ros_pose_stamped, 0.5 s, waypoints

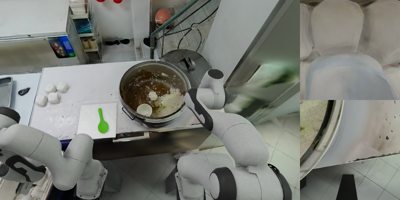R 344 -323 577, -1 0 -100, -1 -100 0, 46. L -44 674 209, -2 -10 -99, 99 -15 0, 78. Camera -165 -37 1478, 50 0 -86, 4 -100 2
right_pose: {position: {x: 0.3443, y: -0.3226, z: 0.5766}, orientation: {x: 1.000, y: -0.003, z: -0.003, w: 0.002}}
right_gripper: {position: 0.0462}
left_pose: {position: {x: -0.0444, y: 0.6738, z: 0.2093}, orientation: {x: 0.756, y: 0.653, z: -0.038, w: 0.032}}
left_gripper: {position: 0.0780}

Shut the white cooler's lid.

right_pose: {position: {x: 0.3442, y: -0.3224, z: 0.5764}, orientation: {x: 1.000, y: 0.002, z: -0.002, w: 0.004}}
right_gripper: {position: 0.0464}
left_pose: {position: {x: -0.0453, y: 0.6742, z: 0.2568}, orientation: {x: 0.757, y: 0.652, z: -0.039, w: 0.031}}
